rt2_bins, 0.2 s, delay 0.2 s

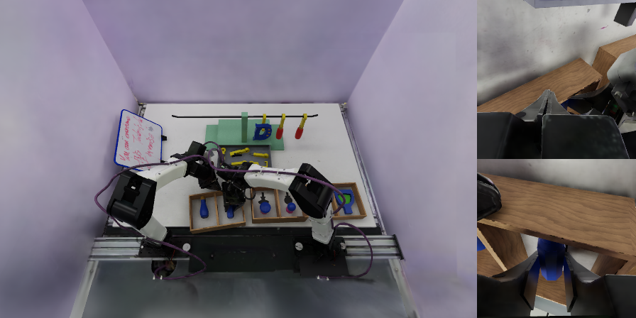R 151 52 29, -6 29 -96, 13 -95 -29, 27. L 235 98 53, 8 -56 -83, 11 -82 56, 0. Camera -165 7 950, 52 1 -86, 0 -100 -1

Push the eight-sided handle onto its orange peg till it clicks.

0 130 129 128 129 126 127 255 127 128 127 128 128 128 255
